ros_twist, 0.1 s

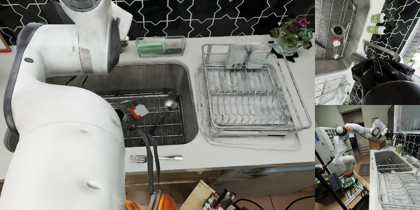R 642 -316 549, 57 -38 -73, 70 -23 67, 1. Camera 134 -13 995, 35 -39 -85, -75 -66 -1

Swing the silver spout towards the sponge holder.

twist: {linear: {x: -0.056, y: -0.133, z: -0.005}, angular: {x: -0.01, y: -0.03, z: 0.00}}
gripper: {position: 0.000}
